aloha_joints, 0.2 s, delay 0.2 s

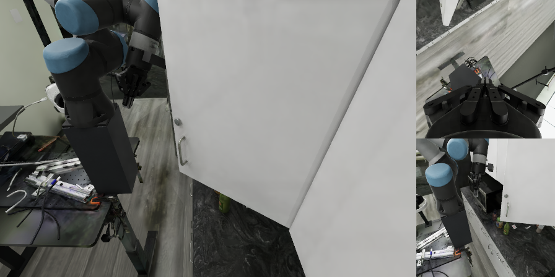R joints -203 -120 155 -112 -120 16, 150 -52 710, -38 -38 -84, -48 -70 53, 1. Camera 356 -639 1037, 5 77 -64, 100 -7 0
[-3.545, -2.088, 2.703, -1.956, -2.093, 0.283, 0.01]

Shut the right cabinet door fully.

[-3.659, -2.121, 2.709, -1.934, -2.043, 0.305, 0.00]
